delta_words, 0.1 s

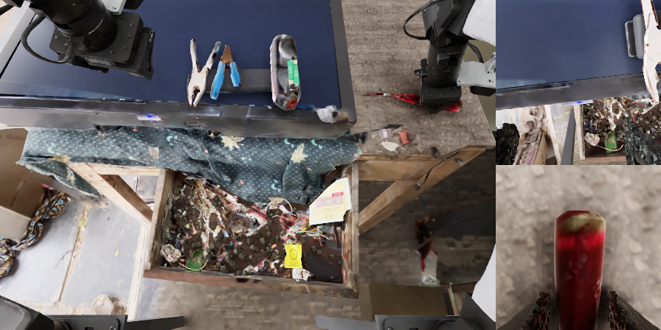R 418 539 420, 39 92 1, -17 9 -98, 41. L -187 341 332, 3 96 27, 98 2 -18, 70. Camera 557, 0 90 44, 100 0 0

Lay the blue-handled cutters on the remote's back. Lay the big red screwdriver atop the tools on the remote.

R open 1 L away 6 tipaway 1 tipright 1 open 1
